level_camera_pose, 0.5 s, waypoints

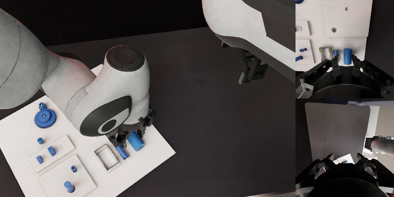R 173 482 381, 1 100 2, 23 2 -97, 85. L -46 753 337, -2 100 -3, 82 3 58, 46. Camera 797, 0 85 52, 100 0 0
R543620345501600502523502403085 L488688334498600497582503558046

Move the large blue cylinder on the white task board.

L490689335501600499581500559046
